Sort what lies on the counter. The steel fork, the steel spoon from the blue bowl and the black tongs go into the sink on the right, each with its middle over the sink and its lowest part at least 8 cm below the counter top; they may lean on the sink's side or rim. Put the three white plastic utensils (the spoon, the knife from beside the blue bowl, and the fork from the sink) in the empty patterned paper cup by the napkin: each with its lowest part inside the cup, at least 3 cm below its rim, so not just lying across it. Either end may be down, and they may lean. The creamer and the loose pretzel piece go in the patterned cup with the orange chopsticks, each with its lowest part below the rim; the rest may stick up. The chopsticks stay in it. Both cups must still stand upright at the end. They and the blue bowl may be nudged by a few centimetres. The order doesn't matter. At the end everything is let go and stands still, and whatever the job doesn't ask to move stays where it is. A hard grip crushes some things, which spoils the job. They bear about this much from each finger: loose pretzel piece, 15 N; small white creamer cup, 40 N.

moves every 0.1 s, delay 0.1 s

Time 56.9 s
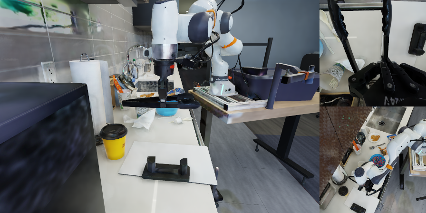C520 R504559404500600501489501401008e570476503

hold
hold
hold
R500502500
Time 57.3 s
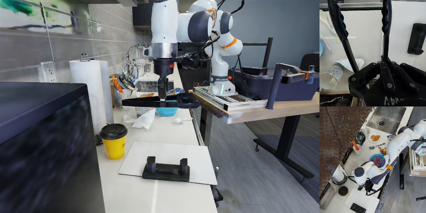C520 R503558403500600500489500401008e570476503

R500502500
R500502500
R500502500
hold
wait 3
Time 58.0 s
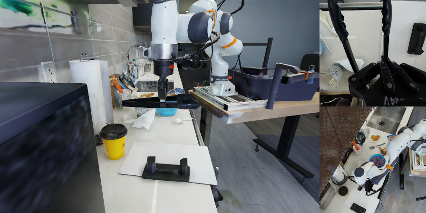C520 R503559403500600500489500401008e570476503

hold
hold
hold
hold
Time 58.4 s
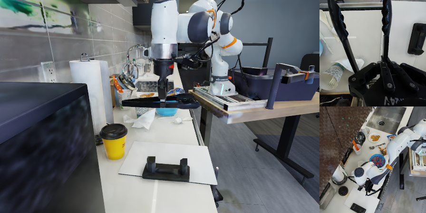C520 R503558403500600500489500401007e570476503

hold
R502495509
R504490518
R507483531
R510476541
R513471548
R516472554
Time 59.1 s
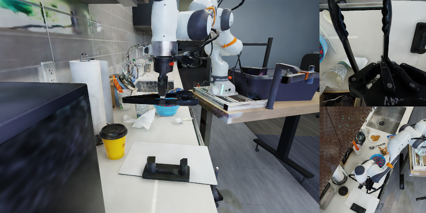C520 R503555408500600502488502401007e571470506

R518476559
R519482560
R519489562
R518495562
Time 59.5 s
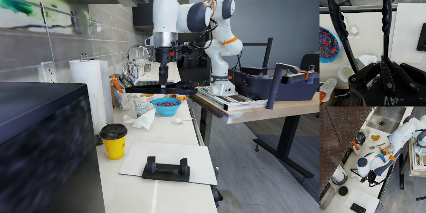C520 R504548421500600502488502401007e574455514

R518498561
R517501561497499501493
R516503561497498501493
R516504560497498501493
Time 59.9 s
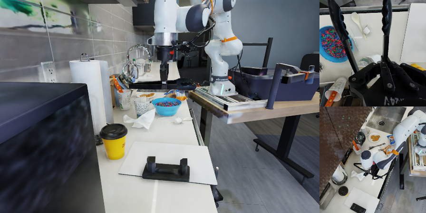C520 R506548436501600502487502401007e578445523

R516505559497498501493
R516505558497498501493
R516506556497498501493
R515507556497498501493
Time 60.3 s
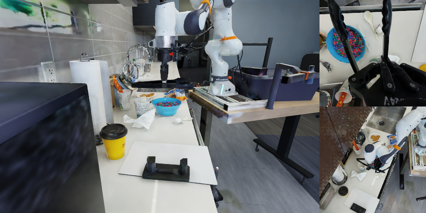C520 R506550449501600502487502401007e581439530

R514508556497498501493
R514508555497498501493
R514508554497498502493
R514509554497498502493
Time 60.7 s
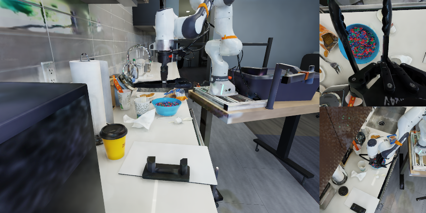C520 R507554466502600502487502401007e584435538

R514509552498498502493
R514510552498498502493
R513510552498498502493
R512510552497498502493
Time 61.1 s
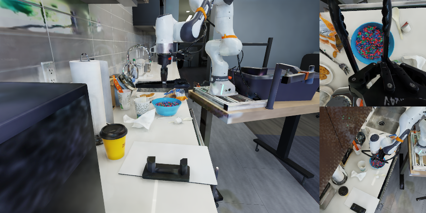C520 R507558480502600502487503401007e586432543

R512510552497498503493
R512510552497498503493
R513510550497497503493
R512510550498497502493
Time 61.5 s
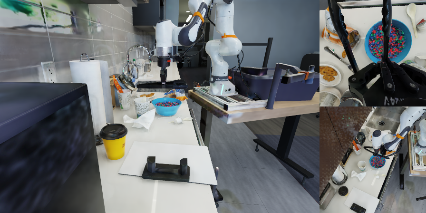C520 R507562495502600502486502401007e588430548

R512510550498497502493
R511510549498497503493
R510509549498497503493
R509509549498497503493
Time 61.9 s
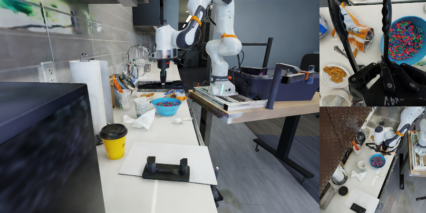C520 R507566509503600502487502401007e588429552

R509508548498497503493
R508507548498497503493
R507507548498497503493
R507506547498497503493
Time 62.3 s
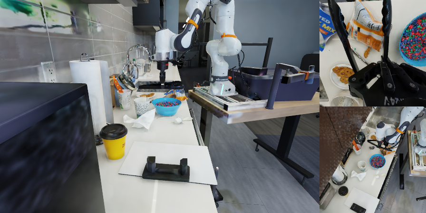C520 R506570524503600502487502401007e588429555

R506506547498498503493
R505505546498498503493
R504505545498497503493
R502504544498497503493
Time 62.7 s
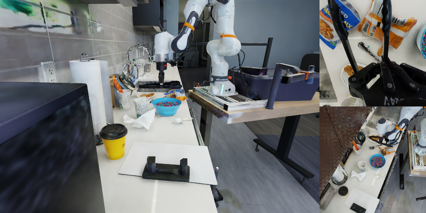C520 R504573539503600502486502401007e587429558

R500503544498497503493
R498503543498498503493
R495502542498498503493
R493502542499498503493
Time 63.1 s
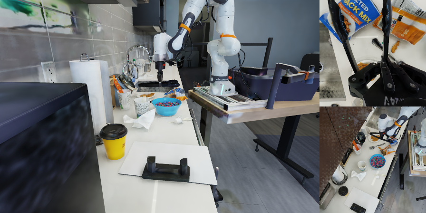C520 R502573553502600501487501401007e587429561

R490502541499497502493
R484500540500497502493
R480497539500497502493
R479496538
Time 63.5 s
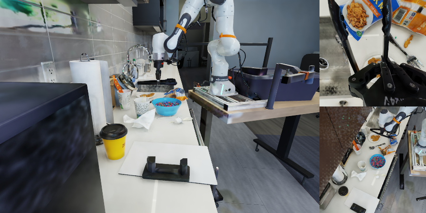C520 R498572567501600500487500401007e585429563

R478494537
R477494536
R477494535500497499493
R478500537500496499493
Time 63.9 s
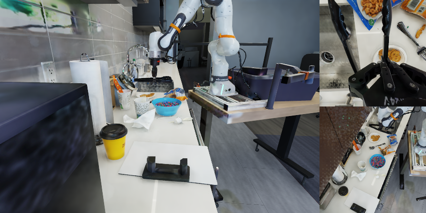C520 R490569579499600500487500401007e581430564

R480507539500496499493
R482512539500496499493
R487521539500496498493
R491528538500496498493
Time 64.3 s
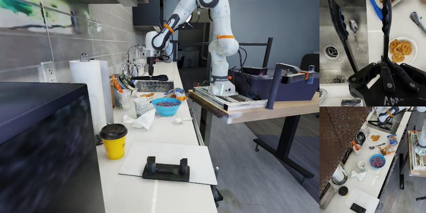C520 R483569591499600500489499401007e575433565

R493532536500497499493
R497537534500497499493
R499540531500496500493
R499542529501496501493
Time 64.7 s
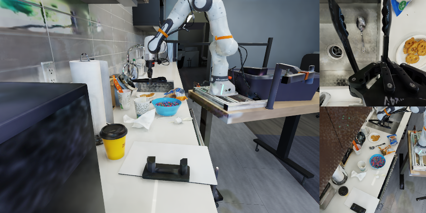C520 R482577602501600499490499400007e566438566

R501544527501496501493
R503545526501497502493
R504545525501497502493
R505545524501497502493
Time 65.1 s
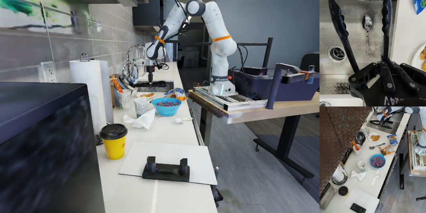C520 R483587610502600499492499400007e559444569

R506546524501498502493
R506545523
R506545523
R506546523
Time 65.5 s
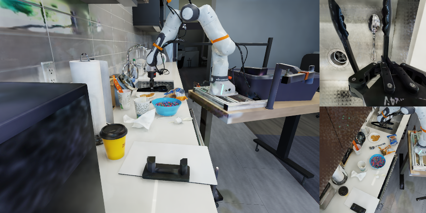C520 R485601619502600500493500400007e551452574

R506545522
R506545522500498502493
R506545522500498502493
R505544522500499503493
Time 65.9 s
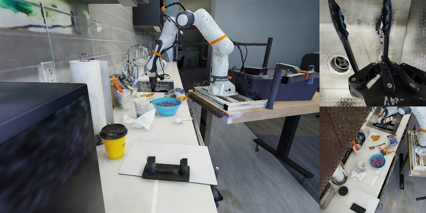C520 R488614626503600499493500400007e545461580

R502532515501499503493
R501530511501499503493
R499527507501499503493
R499525505500499503493
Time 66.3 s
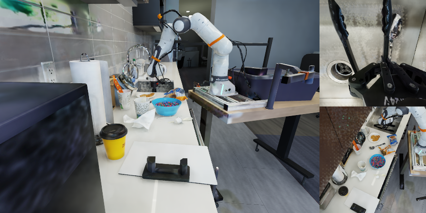C520 R490624631503600500493500400007e542469585

R500524505500499503493
R500518504501499503493
R499515502501499503493
R498512499501499503493
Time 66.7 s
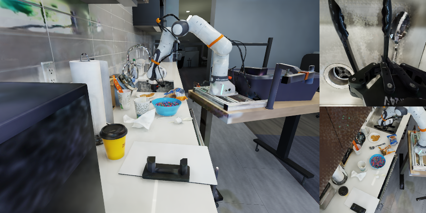C520 R490630633503600499494500400007e540474588

R498511498500499503493
R499511498500499503493
R500508499501499503493
R500509499501499503493
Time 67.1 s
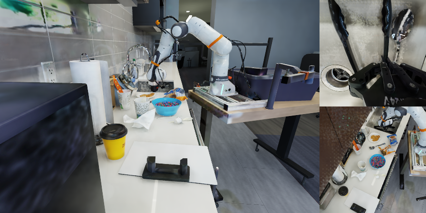C520 R490633633503600499494499400007e539476589

R500509498501499503493
R499508498500499503493
R500506498500500503493
R500504499500500503493
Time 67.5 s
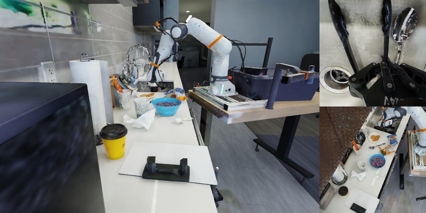C520 R490636633503600499494500400007e539478589

R500502498501500503493
R500501498501499503493
R500501497501499503493
R500501497501499503493
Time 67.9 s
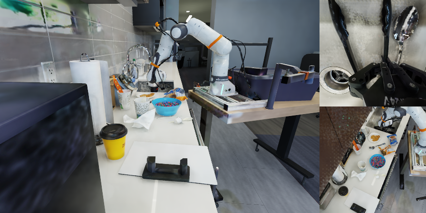C520 R490636634502600499494500400007e538479590

R502501497
R504500498
R505498499
R504498499
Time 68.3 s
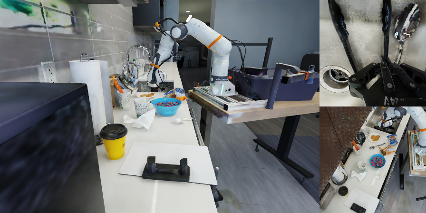C520 R489637633500600500495500400007e539479591

R503497498
R502497498
R501497498
R501497498
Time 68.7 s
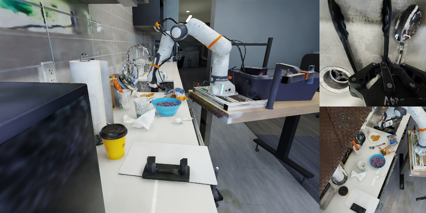C520 R490637633500600501495501400007e539479591

R500497498
R500497499
R499497500
R499497500
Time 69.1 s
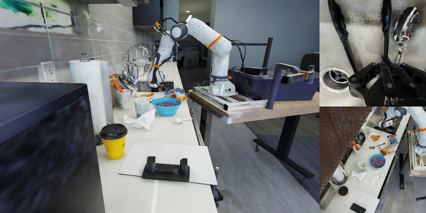C520 R490637633500600500495500400007e539479591

hold
hold
hold
hold
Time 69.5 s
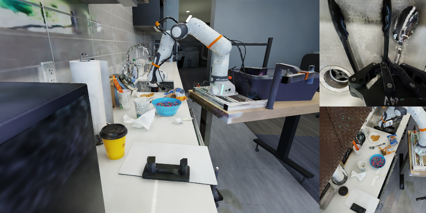C520 R490636633500600500495500400007e539478591

hold
R500501500499500500519
R500501500499500500519
R500501500499500500519
R500501500499500500509
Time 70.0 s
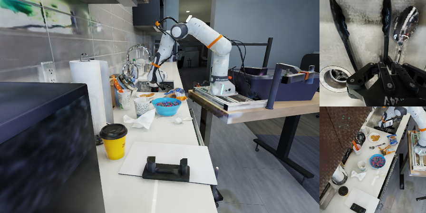C520 R490636633500600500495500400022e539478591

hold
hold
hold
hold
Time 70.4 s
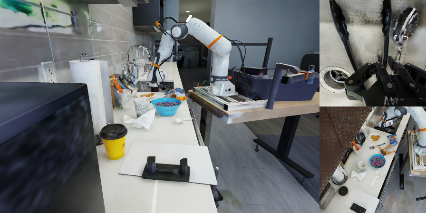C520 R490636633500600500495500400026e539478591

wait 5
R499486500500498500500
R500472500500496500500
R500459496501492499500
R502451492501488499500
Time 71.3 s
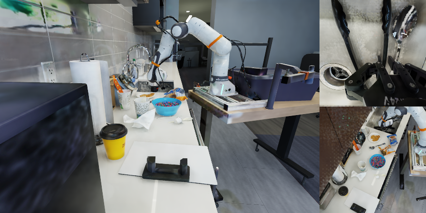C520 R488633633499600499497499400026e540476591

R505449487502485498500
R506450482502483498500
R507452479502481498500
R508453477502480498500
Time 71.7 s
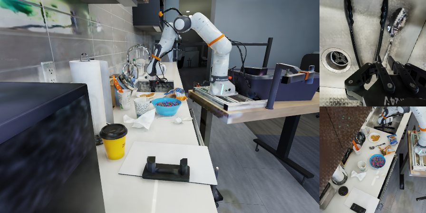C520 R486620630498600498511498401026e544466588

R508454478503479497500
R508454478503479497500
R507455477503479498500
R506456475502479498500
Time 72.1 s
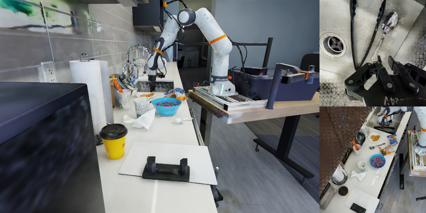C520 R484607623499600498531498405026e550456584

R506458472502479499500
R506461471503480499500
R505464467503481499500
R505467464503482499500
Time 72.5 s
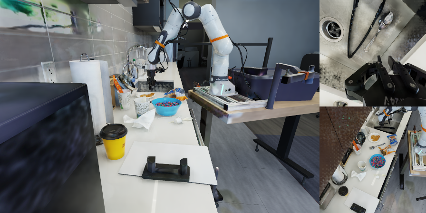C520 R483595614499600498550499413026e556448579

R504472461502484499500
R504475460502487499500
R504479458502491499500
R504483456502495499500
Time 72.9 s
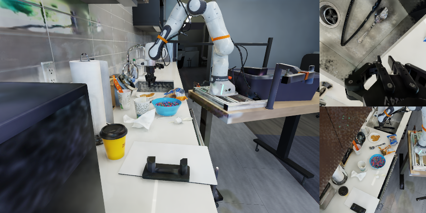C520 R482587603499600498562499422026e562442574

R504485455502498499500
R504487454
R504488454503501499500
R504488454503502500500
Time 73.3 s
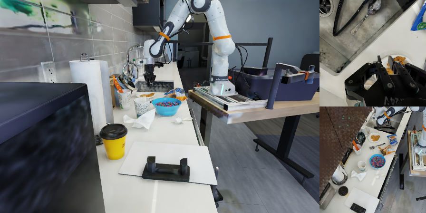C520 R481582589500600497566498425026e565439570

R505489455503502500500
R506489455503502500500
R506490455503502500500
R506490455
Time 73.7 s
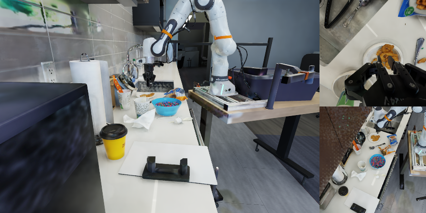C520 R481579575500600498566499425026e568437565

R507491455
R508492455
R509493455
R509494455
